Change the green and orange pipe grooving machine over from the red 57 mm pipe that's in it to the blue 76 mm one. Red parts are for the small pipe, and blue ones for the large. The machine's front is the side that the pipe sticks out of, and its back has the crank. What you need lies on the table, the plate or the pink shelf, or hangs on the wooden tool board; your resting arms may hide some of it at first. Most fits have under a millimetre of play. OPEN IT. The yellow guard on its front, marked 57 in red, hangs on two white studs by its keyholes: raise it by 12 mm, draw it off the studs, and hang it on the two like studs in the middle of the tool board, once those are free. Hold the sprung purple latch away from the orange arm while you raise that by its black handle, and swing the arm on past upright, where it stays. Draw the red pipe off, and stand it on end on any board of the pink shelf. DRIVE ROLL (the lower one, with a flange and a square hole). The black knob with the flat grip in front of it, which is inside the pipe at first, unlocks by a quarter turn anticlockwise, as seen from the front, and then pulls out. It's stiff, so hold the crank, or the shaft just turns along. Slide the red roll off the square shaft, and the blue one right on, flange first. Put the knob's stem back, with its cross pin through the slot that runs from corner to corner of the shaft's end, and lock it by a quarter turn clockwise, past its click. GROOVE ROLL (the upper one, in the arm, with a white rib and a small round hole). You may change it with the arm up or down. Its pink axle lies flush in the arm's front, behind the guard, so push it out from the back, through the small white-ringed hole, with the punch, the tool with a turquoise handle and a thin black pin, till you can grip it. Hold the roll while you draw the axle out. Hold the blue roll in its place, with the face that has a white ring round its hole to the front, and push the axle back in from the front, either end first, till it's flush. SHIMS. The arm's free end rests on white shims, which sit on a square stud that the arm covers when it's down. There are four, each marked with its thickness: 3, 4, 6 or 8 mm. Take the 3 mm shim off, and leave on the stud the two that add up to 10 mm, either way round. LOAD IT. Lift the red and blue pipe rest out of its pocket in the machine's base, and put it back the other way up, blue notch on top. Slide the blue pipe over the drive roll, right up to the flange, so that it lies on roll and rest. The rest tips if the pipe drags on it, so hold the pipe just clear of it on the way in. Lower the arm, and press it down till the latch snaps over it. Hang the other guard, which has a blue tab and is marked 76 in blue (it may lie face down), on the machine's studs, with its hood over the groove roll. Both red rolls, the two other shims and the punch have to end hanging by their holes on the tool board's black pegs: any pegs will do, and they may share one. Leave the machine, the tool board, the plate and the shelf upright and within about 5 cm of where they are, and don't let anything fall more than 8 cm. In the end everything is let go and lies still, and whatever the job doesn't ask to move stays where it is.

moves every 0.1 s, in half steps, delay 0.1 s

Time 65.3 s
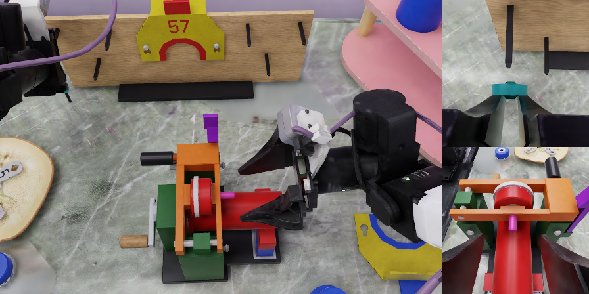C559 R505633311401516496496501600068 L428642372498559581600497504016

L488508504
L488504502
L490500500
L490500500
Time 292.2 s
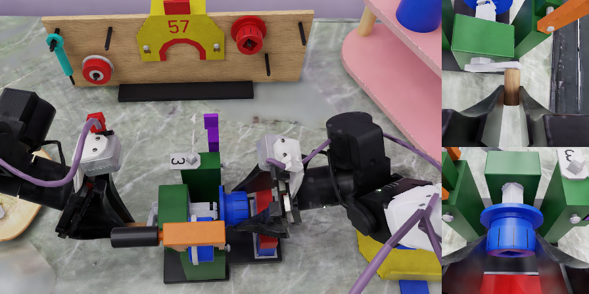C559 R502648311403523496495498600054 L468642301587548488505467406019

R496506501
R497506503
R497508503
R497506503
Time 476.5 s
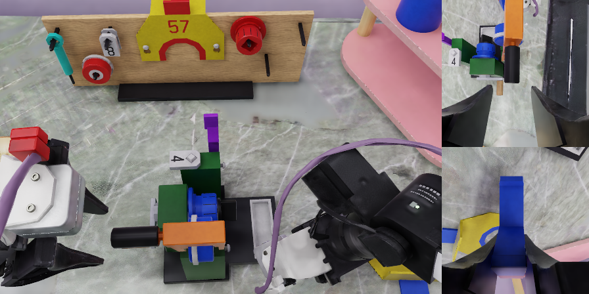C559 R542652302484596524461471587026 L471600284581557509504509401049

R483506517518542547490
R484504521518544547490
R482504522519544549490
R479502522519542549490
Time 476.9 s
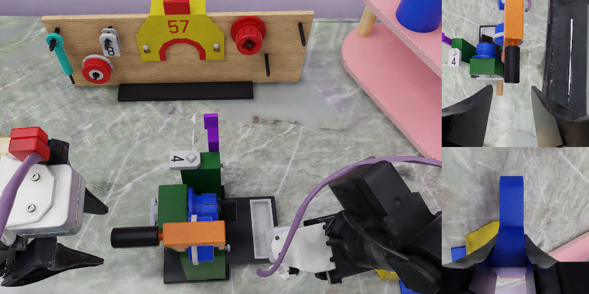C559 R542652302474590534481461590026 L471600284581557509504509401049

R474500521520542551490
R473496524522542549490
R475494526523542551490
R477492529523544551490
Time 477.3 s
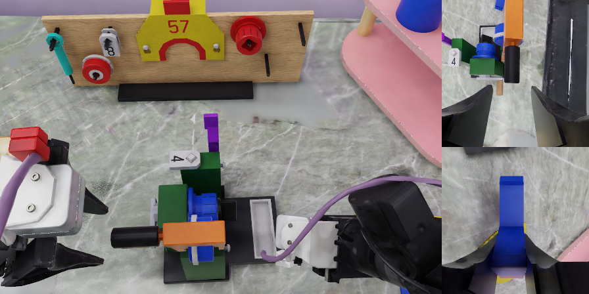C559 R542653303465581547510453588026 L471600284581557509504509401049

R477488532524546552490
R475486533526546554490
R472486533526546554490
R471486531526546554490
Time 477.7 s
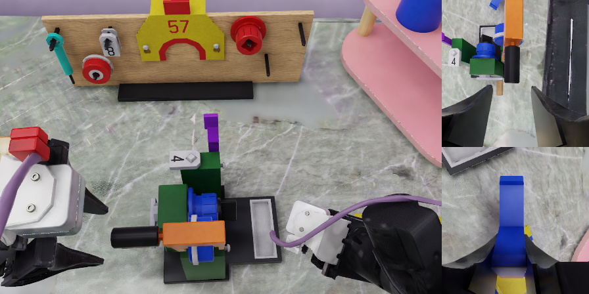C559 R542654304462570561536451579026 L471600284581557509504509401049

R470484532526546554490
R470480532528546554490
R470478532531548557490
R468474534532548559490
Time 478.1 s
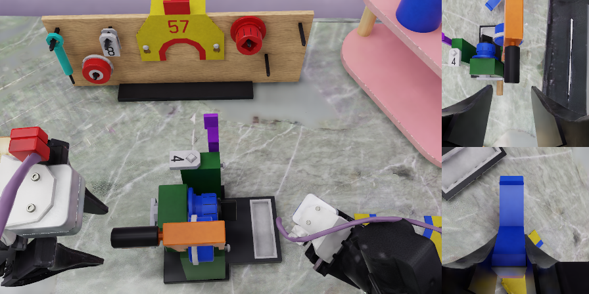C559 R540655305464561571555453569026 L471600284581557509504509401049

R467468532532548562490
R465464533532550565490
R462456533533548566490
R458452531531548567490
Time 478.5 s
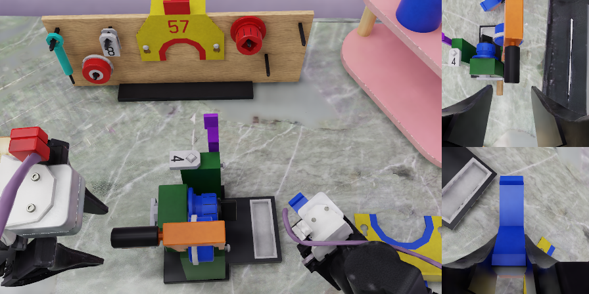C559 R536656307468545583576460551026 L471600284581557509504509401049

R457452530532548569490
R455452526532550572490
R455460524529550571490
R455464521529552571490
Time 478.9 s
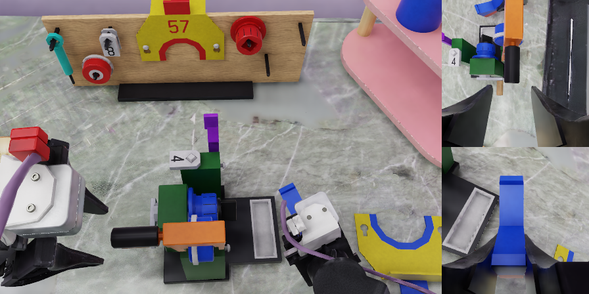C559 R529655309477533591590472533026 L471600284581557509504509401049

R448462521529550571490
R437458520529548571490
R435462519525536562490
R447472514520526551490
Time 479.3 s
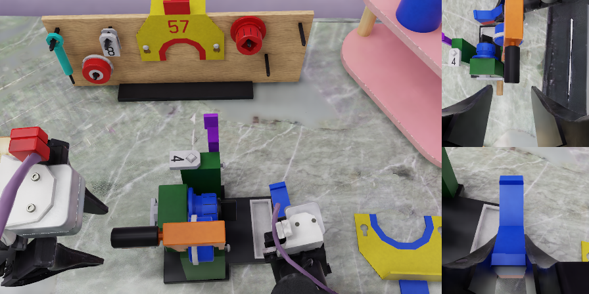C559 R522657311489522597598486515026 L471600284581557509504509401049

R462484510516518539490
R471490505511512530490
R481494502509508524490
R487494500508506519490
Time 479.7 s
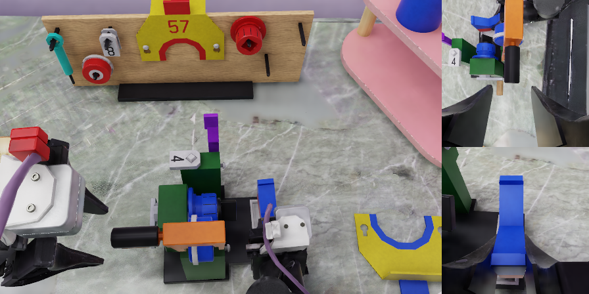C559 R517658312493518598600495508026 L471600284581557509504509401049

R493498501507506515490
R496504498506506513490
R496504498504506512490
R496504498506504511490
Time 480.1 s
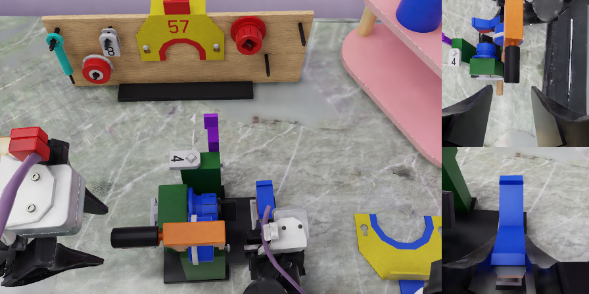C559 R516660313494518598600495507026 L471600284581557509504509401049

R496500498506504511490
R496494498507504512490
R496488498506504513490
R496486498507504515490
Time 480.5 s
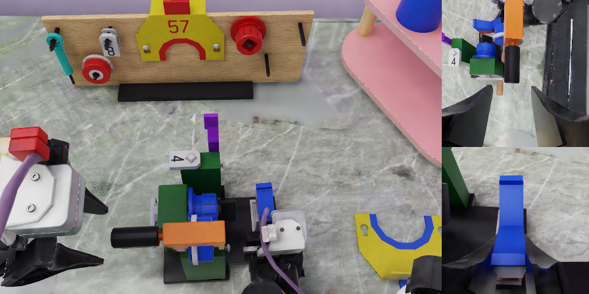C559 R517662313494518598600494507026 L471600284581557509504509401049

R496488498506504513490
R496488498507504512490
R497490500506504511490
R499492498505504509490
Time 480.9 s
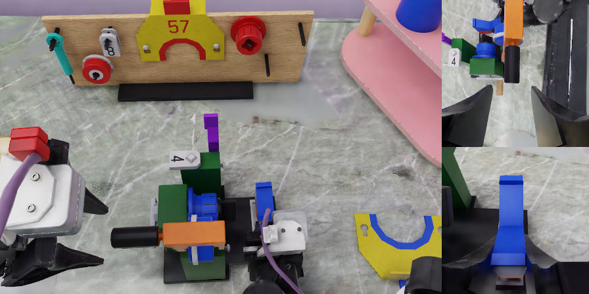C559 R516661312495517598600496506026 L471600284581557509504509401049

R500494500502502506490
hold
hold
hold
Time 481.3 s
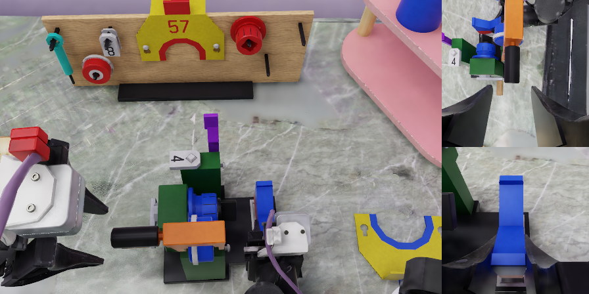C559 R516660313495515599600500505026 L471600284581557509504509401049

R502504499
R503504500
R503504500
R502504499
R502504499
R503504500
R502504499
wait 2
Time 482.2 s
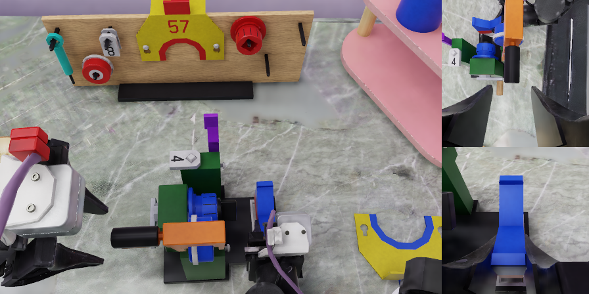C559 R516660312495515599600500505026 L471600284581557509504509401049

hold
R499506498
R497512497
R497516497
R496518498
R493516498
R493514498
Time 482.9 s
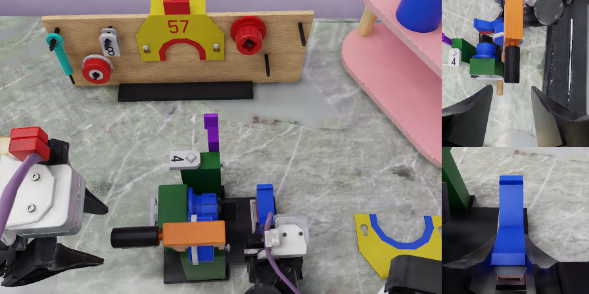C559 R516663312496516599600498504026 L471600284581557509504509401049

R493512498
R496516498
R497512500
R500500500
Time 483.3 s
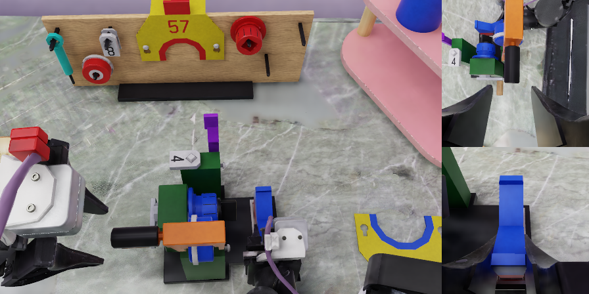C559 R516664312496515599600499505026 L471600284581557509504509401049

R500500500500500500490
hold
hold
R500500500500500500526
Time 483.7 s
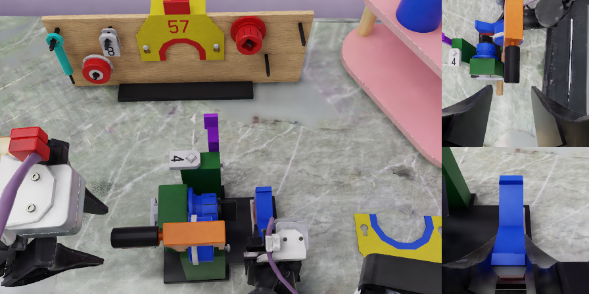C559 R516664312496514599600500504026 L471600284581557509504509401049

R500500500500500500526
R500500500500500500523
hold
hold
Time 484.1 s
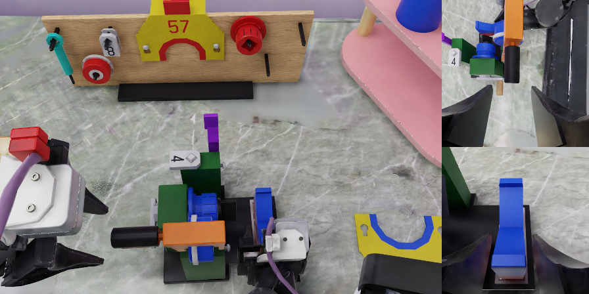C559 R516664312496514599600500504051 L471600284581557509504509401049

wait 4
R515502480499506496500
R531506462499512493500
R533504442500510490500
R534500434501510489500
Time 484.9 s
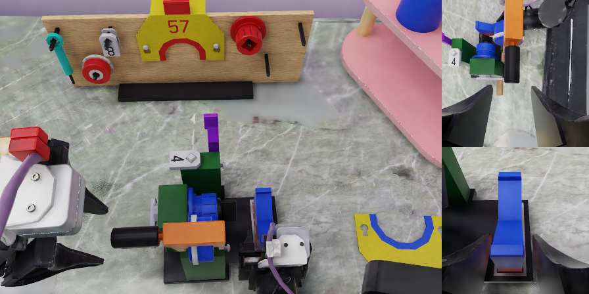C559 R516665310496515599600500504051 L471600284581557509504509401049

R538490436501508486500
R546482440502508480500
R548450451501512482500
R541420462499514483500
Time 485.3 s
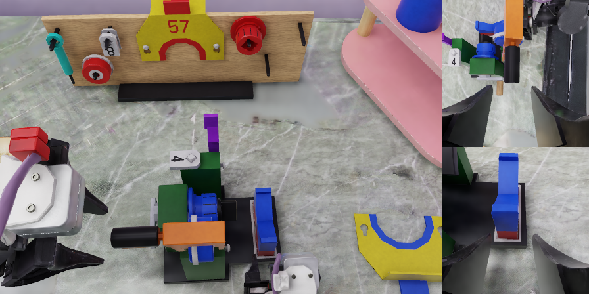C559 R518663299495516599600498505051 L471600284581557509504509401049

R530384486499520496500
R524352501499522506500
R535336534501522504500
R539364535504518502500
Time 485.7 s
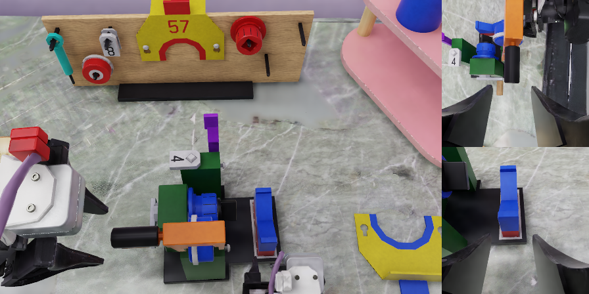C559 R518656296499519598600501501051 L471600284581557509504509401049

R552384558505516493500
R560420575506512482500
R566422598508512481500
R564426598511510488500
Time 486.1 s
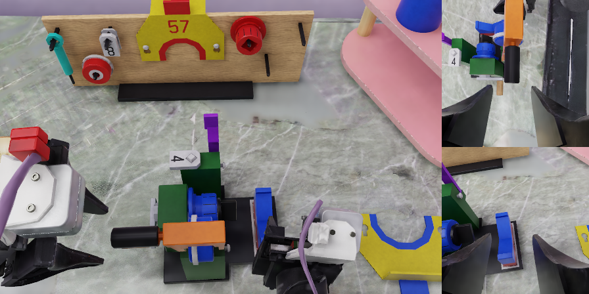C559 R522635303507517598599510491051 L471600284581557509504509401049

R545430587512506493500
R530440576512502493500
R518458557507498492500
R522462559508500494500
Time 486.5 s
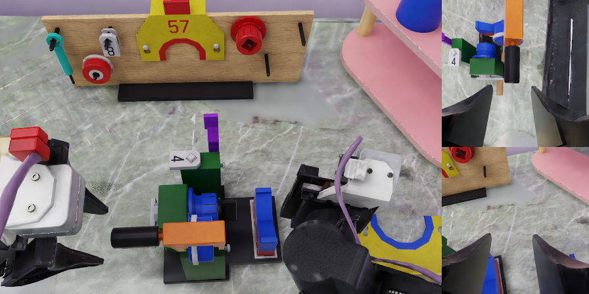C559 R533625318517512598598510482051 L471600284581557509504509401049

R525462562508502494500
R533456573511506494500
R525460562509504495500
R522452565513502497500
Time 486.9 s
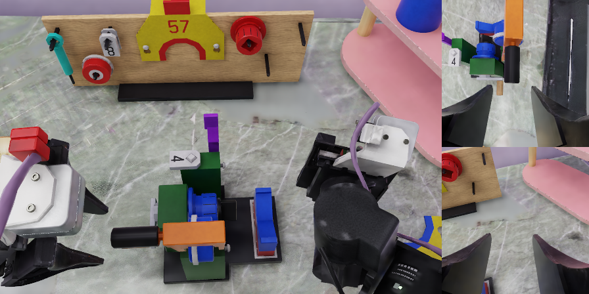C559 R539622327522509597597508477051 L471600284581557509504509401049

R522444569514504499500
R533440582517506499500
R524444568514504499500
R524444568516504497500
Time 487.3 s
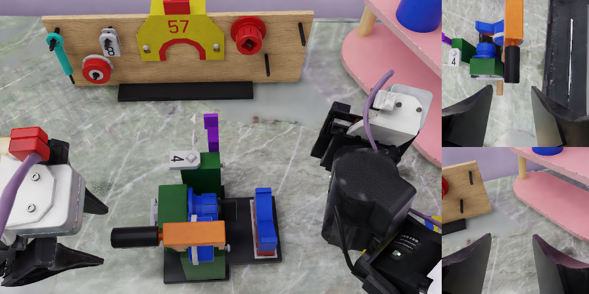C559 R547619337529505596595506471051 L471600284581557509504509401049

R525442570517506496500
R537440581519508495500
R529448564515506496500
R529446564516506495500
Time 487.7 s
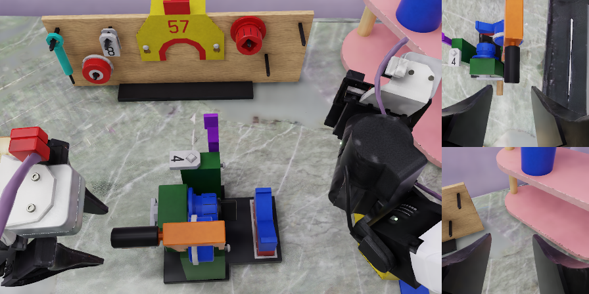C559 R553616347535501594593505465051 L471600284581557509504509401049

R530442569518506493500
R540440581518510491500
R533450566515508493500
R532446565517508492500
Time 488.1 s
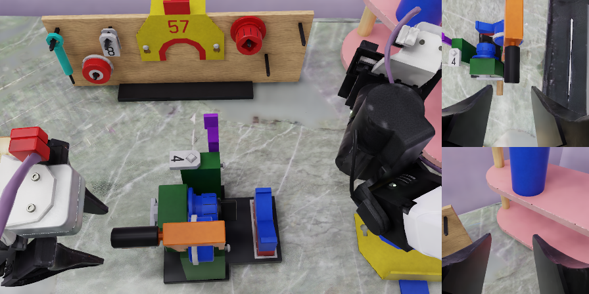C559 R559612356541496591591504459051 L471600284581557509504509401049

R533444566518510491500
R543442576518514488500
R536452561514510489500
R531458555512508490500
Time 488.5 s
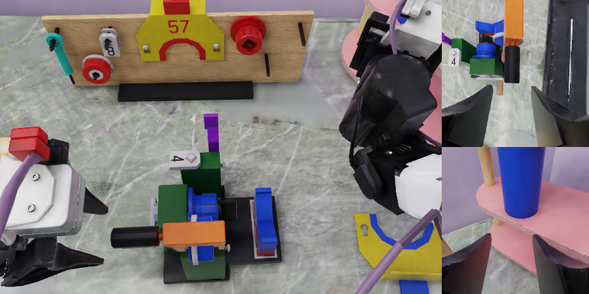C559 R565609366548490587588503452051 L471600284581557509504509401049

R525458547512506493500
R523462551512506493500
R522470546509506492500
R519472539508506494500
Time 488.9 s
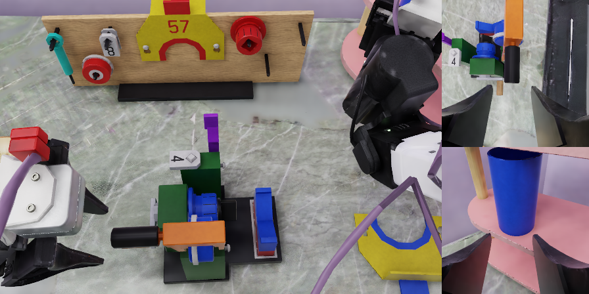C559 R569607372552486584585501448051 L471600284581557509504509401049

R516472533508504494500
R514470530508502494500
R514472527508502494500
R514474527506502495500
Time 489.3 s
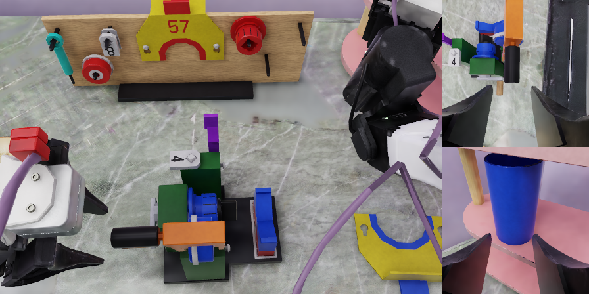C559 R571607375554485583584500446051 L471600284581557509504509401049

R513474528506502495500
R509474524507502497500
R508476519507500497500
R504478515506500498500
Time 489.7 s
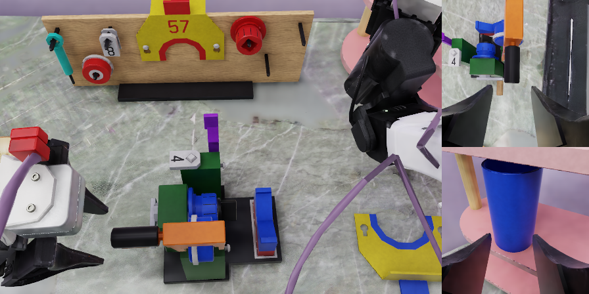C559 R573606378555484582583500444051 L471600284581557509504509401049

R506476513506500498500
R504476512
R504478512
R503484510
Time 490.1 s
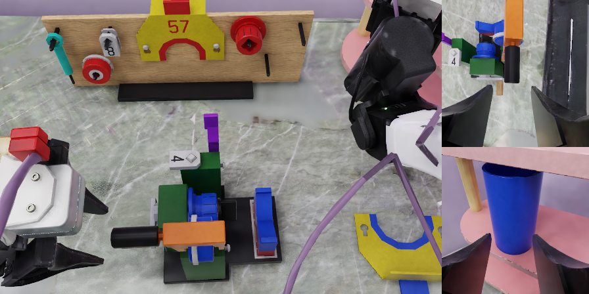C559 R573605379556483581583501443051 L471600284581557509504509401049

R501490507
R498496504
hold
hold
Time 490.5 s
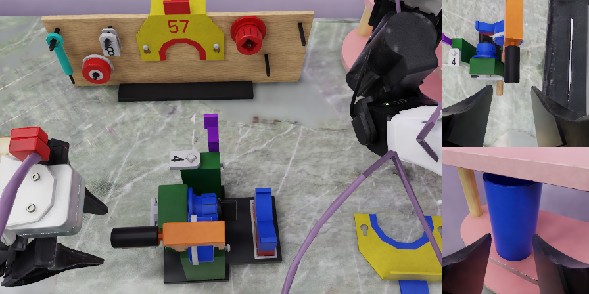C559 R573603380556481581583501444051 L471600284581557509504509401049

hold
hold
R500496497500500500536
R502494496500500500536
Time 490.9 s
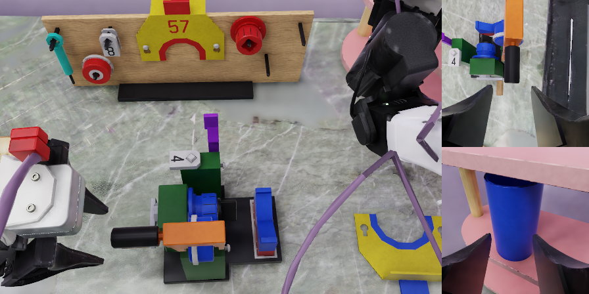C559 R573603380555481581583500444055 L471600284581557509504509401049

R515500506504508499526
R529506517508516501500
R535522531506520501500
R538540534500522500500
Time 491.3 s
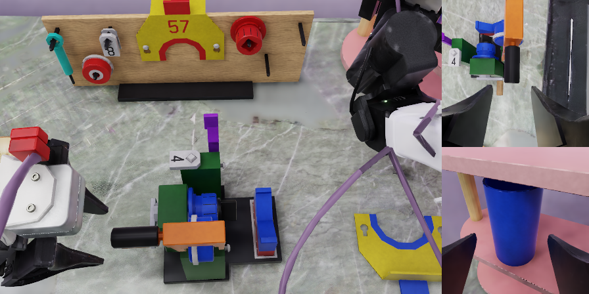C559 R575603382557479579581501442086 L471600284581557509504509401049

R528530519497518500500
R525520516497516500500
R526510513498516501500
R522504511501514502500
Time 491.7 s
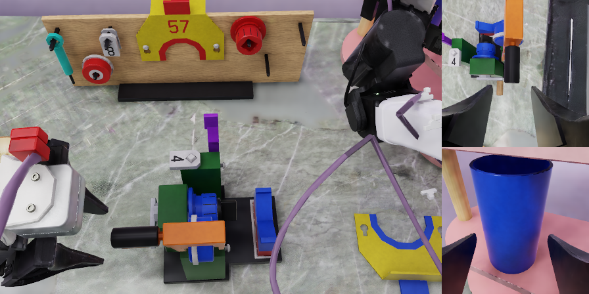C559 R578609387561479576578499437086 L471600284581557509504509401049

R522514511498512501500
R522516508496512501500
R522514511496512501500
R518510506498510501500
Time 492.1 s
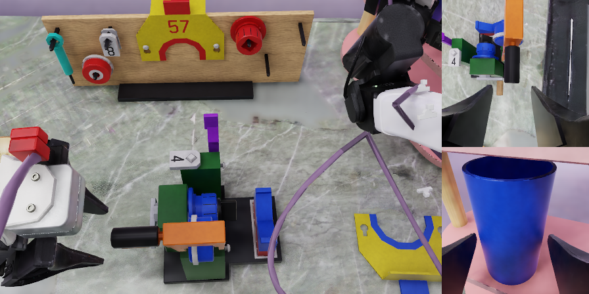C559 R581610390565479573575500434086 L471600284581557509504509401049

R513510507498508501500
R512512508498508501500
R512508511498506501500
R513506513500506503500
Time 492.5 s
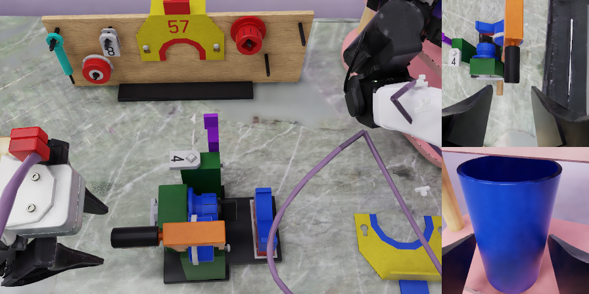C559 R582610392566478572573500432086 L471600284581557509504509401049

R511506507498506501500
R507506502
R503510497
R503510497
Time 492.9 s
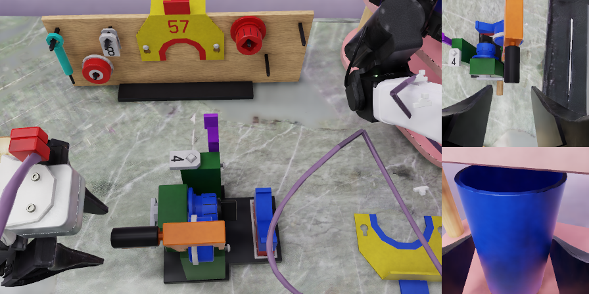C559 R583610394567477571573501431086 L471600284581557509504509401049

R503510497
R503510497
R502510496
R500508497
R500506497
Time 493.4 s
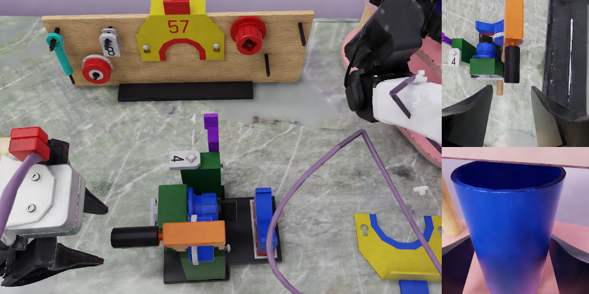C559 R584610394568478570572501430086 L471600284581557509504509401049

R500506500
R498506501
R498504501
R498504501
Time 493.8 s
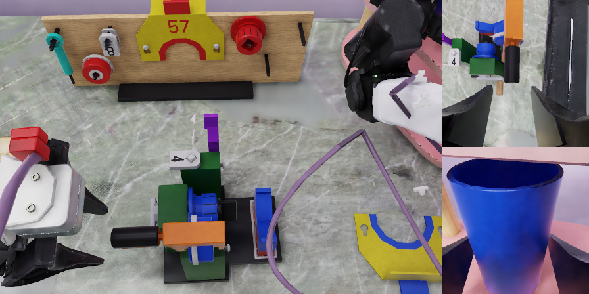C559 R584611393569478569571501430086 L471600284581557509504509401049

hold
hold
hold
R497500500500500500477
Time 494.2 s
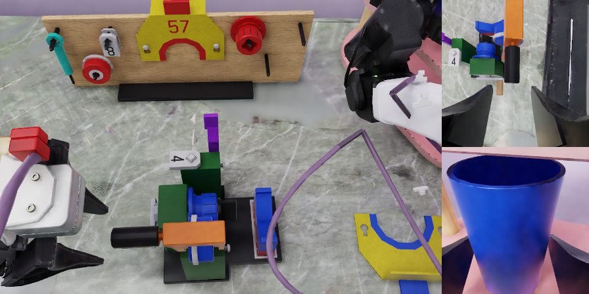C559 R584611394569479570571500430086 L471600284581557509504509401049

R497500500500500500477
R497500500500500500483
R498500501500500500489
R500500500500500500489
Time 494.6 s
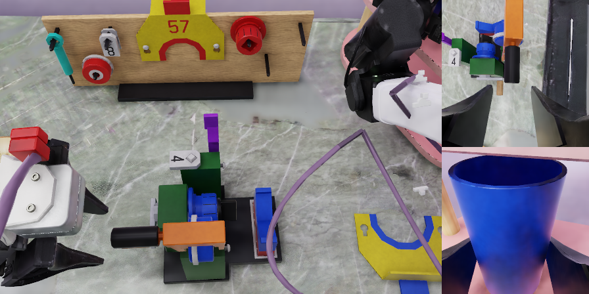C559 R584611394569479570571500430076 L471600284581557509504509401049

R500500500500500500489
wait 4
R497496500
R496490501
R496488501
R498486501
R498488501
R499488498
R499488498
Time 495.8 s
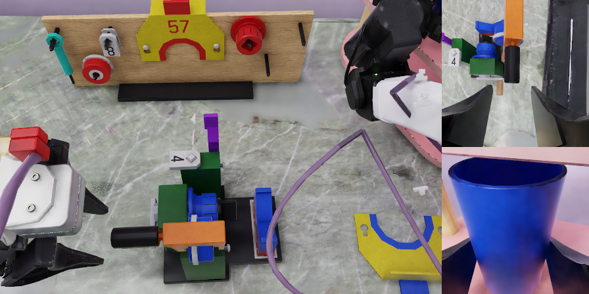C559 R584611394569479570571499429076 L471600284581557509504509401049

R499488498
R499488498
R499488498
R499488498
R499488498
R499488498
R499488498
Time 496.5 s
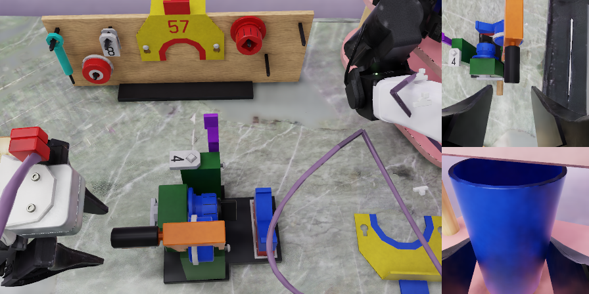C559 R584611394569480569571499429076 L471600284581557509504509401049

R499490498
R499490498
R499490498
R499490498
R499490498
R499490498
R499490498
R499490498
R499490498
R499490498
R499490498
R499492498
R499492498
R499492498
R499492498
R485488494506490501490
R471484493507482502490
R462482482507474502490
R456486474506466501490
R456498468503464500490
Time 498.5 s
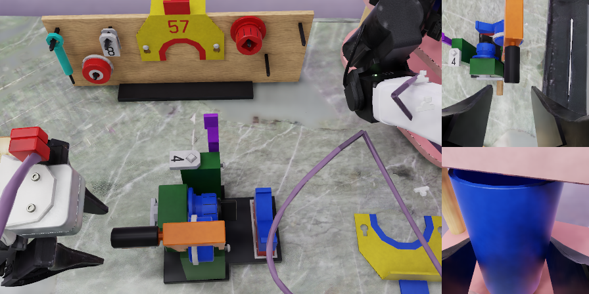C559 R582609393567479571573499432076 L471600284581557509504509401049

R458508470503462500490
R456512471503460500490
R452512469501458502490
R448510465503456503490
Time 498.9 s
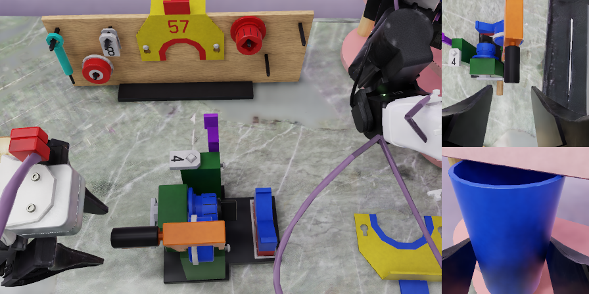C559 R576608386554479581583499444076 L471600284581557509504509401049

R445510460503454503490
R442518457500454503490
R444528456496452501490
R449540456483454498490
